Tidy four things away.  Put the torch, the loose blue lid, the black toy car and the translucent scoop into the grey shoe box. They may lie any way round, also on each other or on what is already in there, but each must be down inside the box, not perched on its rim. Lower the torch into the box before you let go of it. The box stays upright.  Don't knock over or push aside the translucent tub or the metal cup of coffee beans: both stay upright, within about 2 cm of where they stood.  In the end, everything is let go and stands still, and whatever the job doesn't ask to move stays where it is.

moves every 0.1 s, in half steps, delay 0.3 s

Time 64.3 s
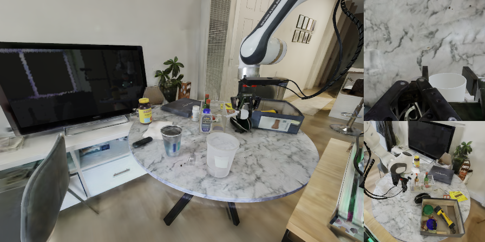C526 R579574409502598479400500492050e623425354

R602466527500486500490
R600468527502486499490
R599472530502486499490
R597474532500486500490
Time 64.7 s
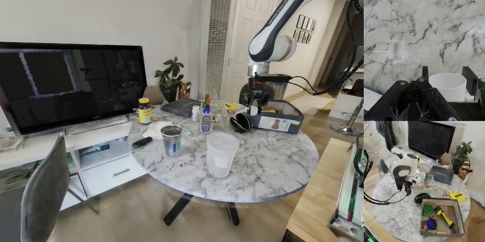C526 R593572415502598479401500489050e627424354

R596476535500486500490
R593478539500486500490
R590480544500486500490
R589486547498486501490
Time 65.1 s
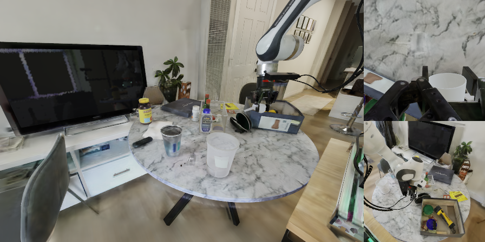C526 R606571422503598479401500487050e630423355

R588490549498486499490
R588496551498486499490
R587498554498486499490
R585500556498486499490
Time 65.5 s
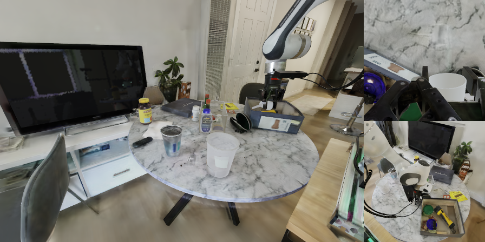C526 R619570428503598480401499485050e633424357

R585500556498488499490
R584502559498488499490
R584504559498488499490
R582504561496486499490
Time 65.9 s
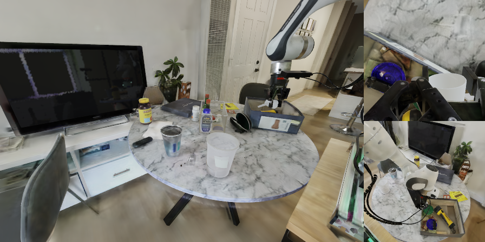C526 R631571437503598481402500483050e635426362

R578508562496486499490
R575510565496488499490
R570516570496488499490
R565520574496488501490
